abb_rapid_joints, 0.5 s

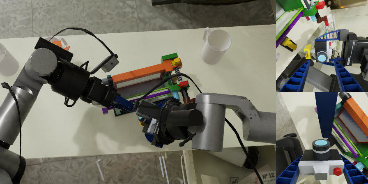R joints -68 -53 68 -122 -64 64 -76, 326 -11 166, 17 40 -90, 94 -34 3, 78. L joints -46 43 -32 -69 118 87 96, 352 54 211, -29 -85 -43, -19 -40 90, 56. Camera 138 31 1125, 28 1 -96, 2 -100 0
T_ROB_R: MoveAbsJ [-68.1,-53.4,67.9,-122.0,-63.9,63.6,-75.6], vmax, fine, tool0;
T_ROB_R: g_MoveTo 77.9;
T_ROB_L: MoveAbsJ [-45.8,43.3,-31.9,-69.5,117.8,86.7,95.5], vmax, fine, tool0;
T_ROB_L: g_MoveTo 55.9;

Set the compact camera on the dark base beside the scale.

T_ROB_R: MoveAbsJ [-68.8,-48.4,68.6,-120.1,-63.6,71.4,-60.5], vmax, fine, tool0;
T_ROB_R: g_MoveTo 62.3;
T_ROB_L: MoveAbsJ [-33.0,54.2,-24.4,-84.7,120.4,78.5,94.1], vmax, fine, tool0;
T_ROB_L: g_MoveTo 56.2;
